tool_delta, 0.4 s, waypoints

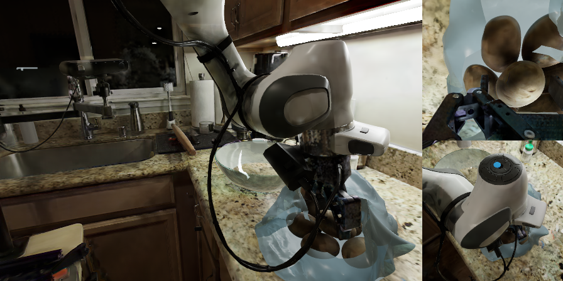R 237 302 363, 21 98 0, -3 1 100, 73. Camera 361, -1 31 95, 100 3 0

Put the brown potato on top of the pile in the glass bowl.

R499500499500500500460
